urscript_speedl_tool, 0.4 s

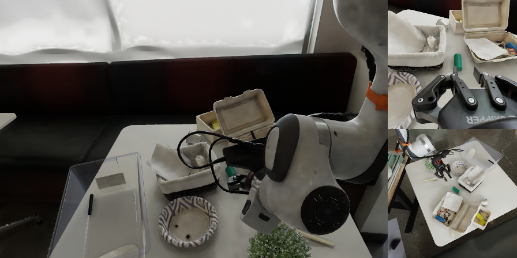R 101 488 491, -16 58 80, 97 -6 24, 41. Camera 581, -4 56 83, 100 8 0

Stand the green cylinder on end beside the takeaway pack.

speedl(in_tool([-0.023, -0.002, 0.039, 0.01, -0.01, 0.00]), a=5)
rq_move(135)
